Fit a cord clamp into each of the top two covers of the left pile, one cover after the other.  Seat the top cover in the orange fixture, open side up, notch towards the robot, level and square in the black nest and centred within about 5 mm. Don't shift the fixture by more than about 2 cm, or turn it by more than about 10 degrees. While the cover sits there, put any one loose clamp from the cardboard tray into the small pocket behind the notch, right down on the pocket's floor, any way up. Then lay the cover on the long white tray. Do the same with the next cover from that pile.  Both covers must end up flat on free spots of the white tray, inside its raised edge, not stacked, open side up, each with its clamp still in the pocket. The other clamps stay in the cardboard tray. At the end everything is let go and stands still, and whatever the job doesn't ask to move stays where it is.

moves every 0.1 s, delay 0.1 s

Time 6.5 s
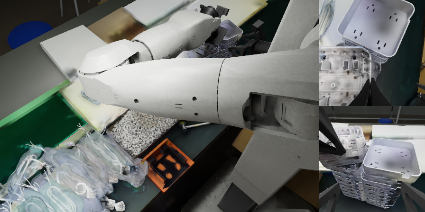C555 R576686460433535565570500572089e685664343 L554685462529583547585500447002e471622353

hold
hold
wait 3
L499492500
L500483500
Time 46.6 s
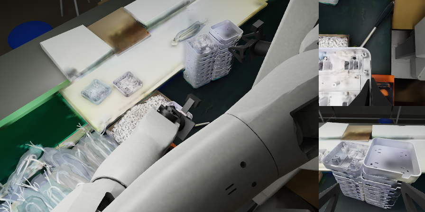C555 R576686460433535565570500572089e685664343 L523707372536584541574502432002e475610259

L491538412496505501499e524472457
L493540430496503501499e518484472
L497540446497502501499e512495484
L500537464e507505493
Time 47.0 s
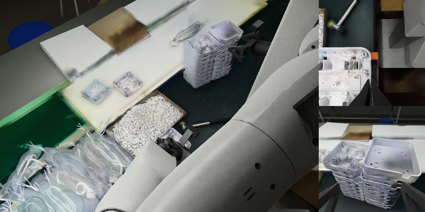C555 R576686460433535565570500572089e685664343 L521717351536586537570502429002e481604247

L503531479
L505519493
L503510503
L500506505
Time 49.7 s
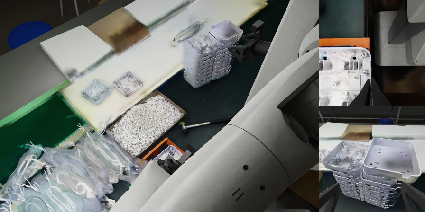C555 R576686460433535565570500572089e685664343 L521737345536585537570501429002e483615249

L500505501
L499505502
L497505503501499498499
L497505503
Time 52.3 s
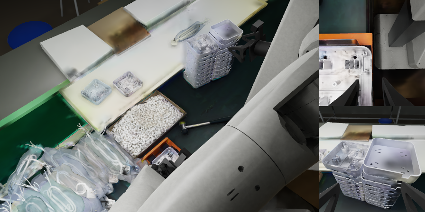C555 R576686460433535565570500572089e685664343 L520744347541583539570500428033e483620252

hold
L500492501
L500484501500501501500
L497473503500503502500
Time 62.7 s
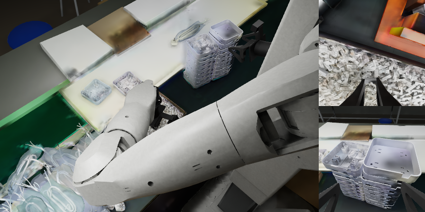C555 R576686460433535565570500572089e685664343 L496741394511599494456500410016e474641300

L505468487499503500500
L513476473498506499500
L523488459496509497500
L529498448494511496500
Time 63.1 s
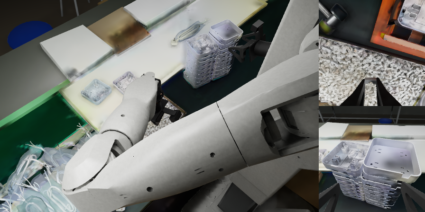C555 R576686460433535565570500572089e685664343 L499729390511599493452500413016e472636295

L531502445494512496500
L531501445494512496500e508498468
L527500451495510497500e509499470
L527502454495509497500
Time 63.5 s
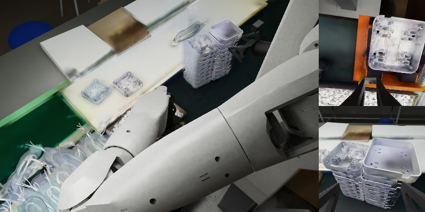C555 R576686460433535565570500572089e685664343 L511729370515597483438496422016e473633284

L523505461496508497500
L517506470497507498500
L509511482498504499500
L505515491e509510494
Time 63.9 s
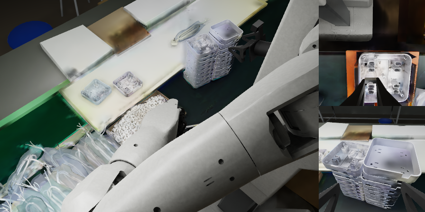C555 R576686460433535565570500572089e685664343 L520731356516596477430494428016e475633277

L503514496e509511496
L503514495
L505511497
L502509501
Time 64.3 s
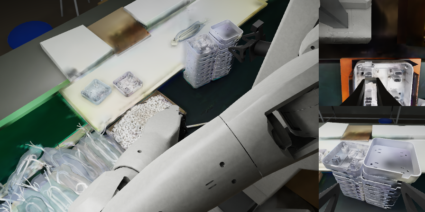C555 R576686460433535565570500572089e685664343 L521736354516596476430494429016e478635276

L501509500
L502510499
L502507499
L502503500
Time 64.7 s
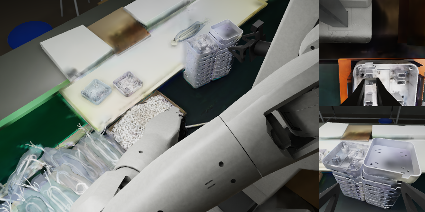C555 R576686460433535565570500572089e685664343 L520739354516596476430494429016e478637276

L502501501
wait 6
L501503499
L502506498
L502505497
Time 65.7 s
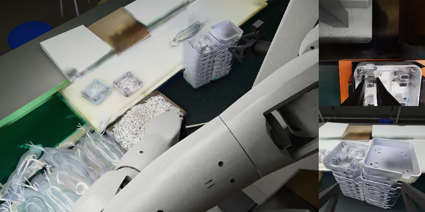C555 R576686460433535565570500572089e685664343 L521740354516596476430494429016e479637277

L503505497
L502506497500501500500
L501506498
L502506498
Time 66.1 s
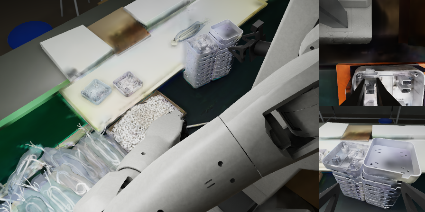C555 R576686460433535565570500572089e685664343 L522742353516596476429494430016e479638277

L502506499e505505497
L501505499e505505497
L502505497
L501505498
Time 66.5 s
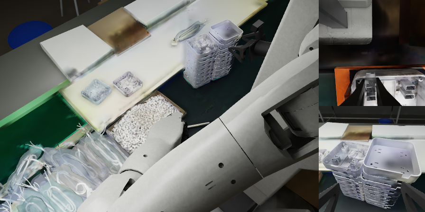C555 R576686460433535565570500572089e685664343 L522744353516596476429494430016e481640276

L499503500
hold
hold
hold
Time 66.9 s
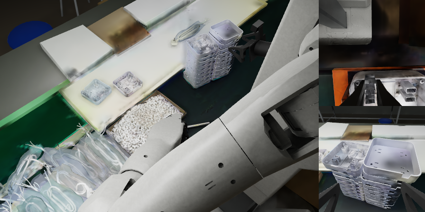C555 R576686460433535565570500572089e685664343 L522745352516596476429494430016e481640277

L501500500
L502500501
L502500501
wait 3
L501500500501500500514
hold
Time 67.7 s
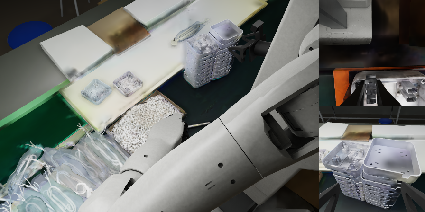C555 R576686460433535565570500572089e685664343 L522745353516596476429494430017e481640277

hold
L503500501500499499493
L503500501500499499492
L502500501500500499495
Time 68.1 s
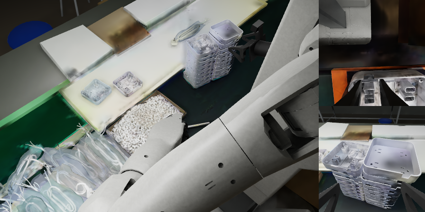C555 R576686460433535565570500572089e685664343 L522745353515596476429494430022e481640277

hold
hold
hold
L497499503
L493498506
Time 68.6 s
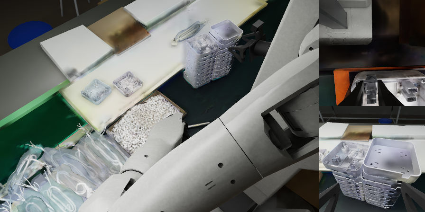C555 R576686460433535565570500572089e685664343 L523745353516596476429494430019e481641277

L492493507
L492488507
L493482504501493501507
L494479503502486501507
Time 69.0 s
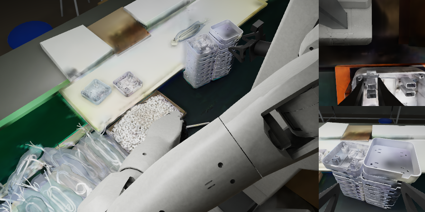C555 R576686460433535565570500572089e685664343 L522743354517595476430495429020e480640277

L492484498501484501505
L492489495500485501500
L495491494500484500500
L496491494500482500500
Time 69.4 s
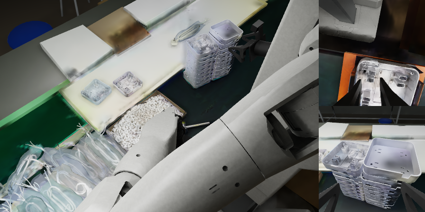C555 R576686460433535565570500572089e685664343 L521737355522596482447496416026e480636272

L496491494501478500500
L495493493501476501500
L496496489500474500500
L497498488500473500500
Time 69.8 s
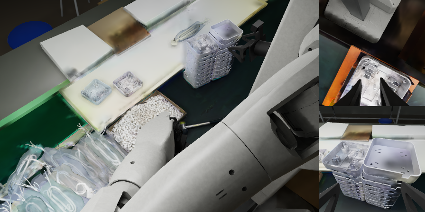C555 R576686460433535565570500572089e685664343 L520734354527596492476498403026e480631266

L497499489500472500500
L497499488500473500500e509488476
L497499488500473500500e509488477
L499500487500471500500
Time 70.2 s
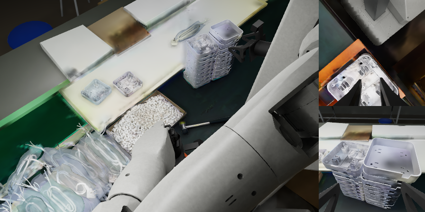C555 R576686460433535565570500572089e685664343 L519733353529596505515501401026e483626258

L501501484499474499500
L499501487499476499500
L497500492500479500500
L498500492500482501500
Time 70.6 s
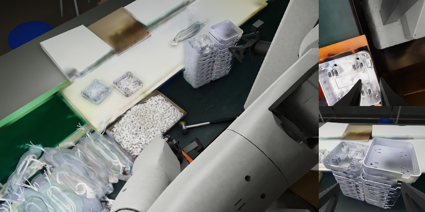C555 R576686460433535565570500572089e685664343 L520733349527595516551500414026e485622251

L499501492500485500500
L500501492500487499500
L498505494500491500500
L498508495499495501500
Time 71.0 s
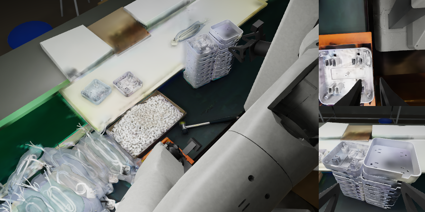C555 R576686460433535565570500572089e685664343 L520734347523595523568501426026e487620248

L499509497
L498509499
L499509501
L500509501
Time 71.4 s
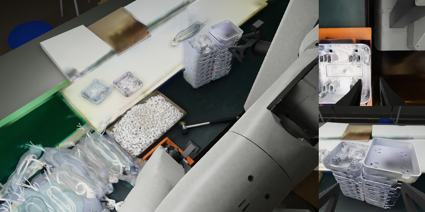C555 R576686460433535565570500572089e685664343 L519737346522595522570501429026e487621248

L500506500
L499503500
hold
L498500501
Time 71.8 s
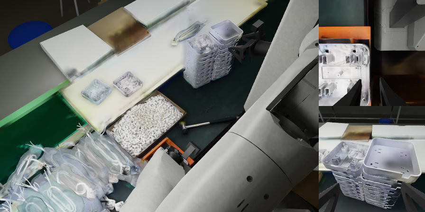C555 R576686460433535565570500572089e685664343 L520739345522595522571500429026e488622248

L498500501
L498500501
hold
L499505502
L500509503
L500509504
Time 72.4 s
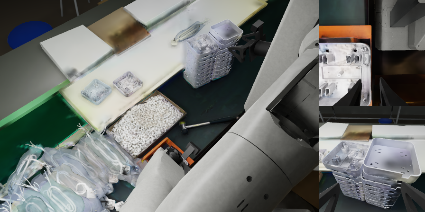C555 R576686460433535565570500572089e685664343 L519740346521595522570501429026e488623249

L501508503
L501507501
L500506500
L500506500
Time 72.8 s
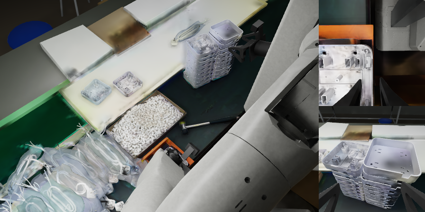C555 R576686460433535565570500572089e685664343 L519743346521595522570501429026e489625250

L501507500
L501505500500501500475
L502502500500501500475
L501500500500500500488
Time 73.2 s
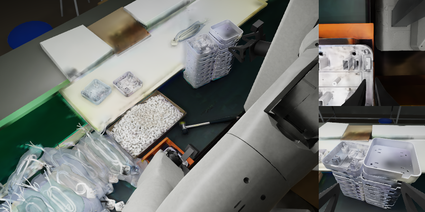C555 R576686460433535565570500572089e685664343 L519745346521595522570501429008e489627250

hold
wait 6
L498491500
L496482499
L497475499
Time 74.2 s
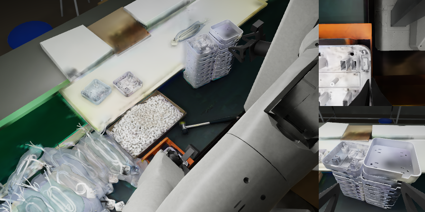C555 R576686460433535565570500572089e685664343 L520744346521595522570501429002e489626250

L495471499
L496466500
L496461502
L493468520
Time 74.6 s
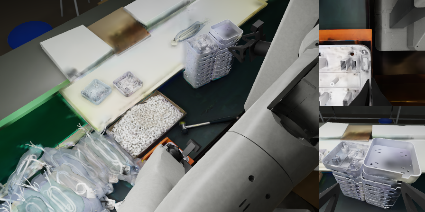C555 R576686460433535565570500572089e685664343 L520733346522595523570501428002e487620248

L489477537
L487488559
L489494571
L489498577
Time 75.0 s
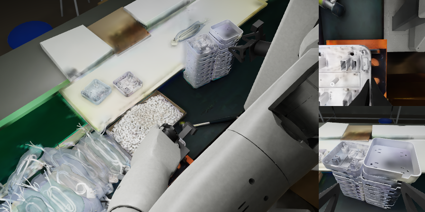C555 R576686460433535565570500572089e685664343 L516725360522595521570500428002e485624253

L487498581e500553553
L486497585e501550560
L487498588e500547568
L487497593e499542576
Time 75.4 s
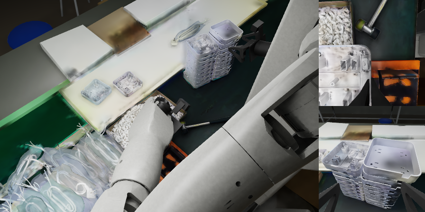C555 R576686460433535565570500572089e685664343 L511725384521595522570500428002e484640270

L486496598e499537583
L484495603e500532589
L483494606e502527594
L484495607e505521598
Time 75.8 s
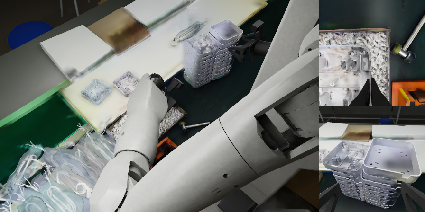C555 R576686460433535565570500572089e685664343 L506726409522595522570501429002e484651292

L485495610e507516602
L485494610e511510604
L485493611e514505606
L487495606e518500602
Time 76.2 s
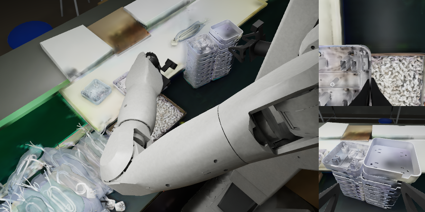C555 R576686460433535565570500572089e685664343 L501726435521595522571500429002e486656316

L488497601e521496599
L492509581e524498582
L495520563e526500567
L499527540e523503545
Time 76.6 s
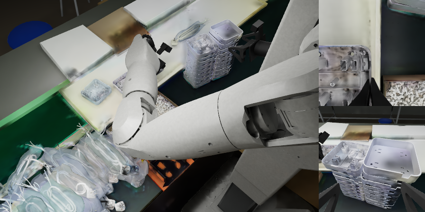C555 R576686460433535565570500572089e685664343 L496728459521595523571501429002e490656339

L502527519e518505525
L505517504
L501506498
L498500499
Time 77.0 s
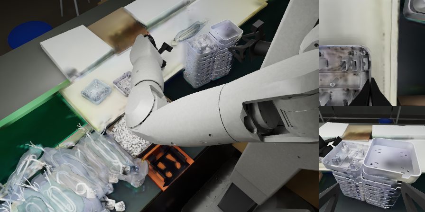C555 R576686460433535565570500572089e685664343 L498737467522595522570500429002e497658350

L497497501
L497497500
L498498501
L498499500
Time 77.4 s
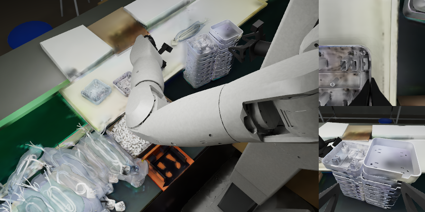C555 R576686460433535565570500572089e685664343 L498737467522595522570501429002e497658350

hold
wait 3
L500503500
L500505500
L501507500
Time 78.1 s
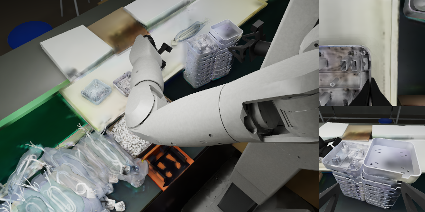C555 R576686460433535565570500572089e685664343 L497737466522595522570501429002e497658350

L501508500
L502508500
L504507501
L505508501
